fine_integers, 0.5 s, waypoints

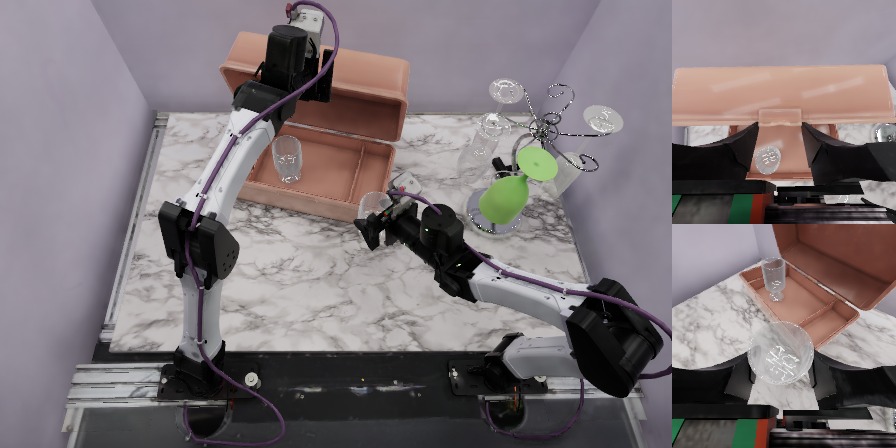R 309 -40 182, 76 63 -18, 64 -77 0, 68. L 548 90 330, 90 -23 -38, -25 -97 0, 69. Camera -164 56 955, 50 -2 -87, -2 -100 2
30910,-4014,18203,-20026,-7253,-16667,6789,54797,9038,32967,24767,-3228,16627,6926

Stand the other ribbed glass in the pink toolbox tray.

35654,-3872,22613,-20320,-7265,-16435,2730,54778,9007,32939,24756,-3227,16582,2829
